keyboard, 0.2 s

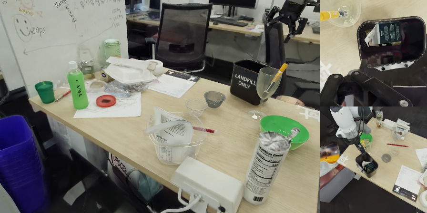R 479 220 888, -20 98 10, -47 -18 87, 90. Camera 522, 1 53 85, 100 -2 0

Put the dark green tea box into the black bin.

-
